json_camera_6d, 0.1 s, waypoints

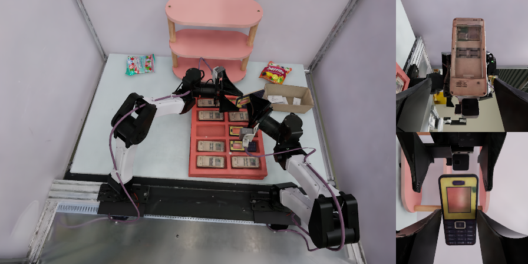R 194 -112 850, -73 -61 32, 1 -48 -88, 49. L 150 -120 863, 100 7 -4, 0 -50 -86, 86. Camera 946, 2 -47 -88
{"right": {"position": [0.194, -0.112, 0.850], "rotation": [-0.688, 0.633, -0.354, 0.012, -0.478, -0.878], "gripper": 0.049}, "left": {"position": [0.150, -0.120, 0.863], "rotation": [0.086, -0.862, 0.500, 0.001, -0.502, -0.865], "gripper": 0.086}}

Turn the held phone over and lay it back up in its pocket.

{"right": {"position": [0.194, -0.112, 0.850], "rotation": [-0.686, 0.635, -0.355, 0.013, -0.478, -0.878], "gripper": 0.006}, "left": {"position": [0.150, -0.122, 0.861], "rotation": [0.081, -0.866, 0.494, -0.006, -0.496, -0.868], "gripper": 0.086}}
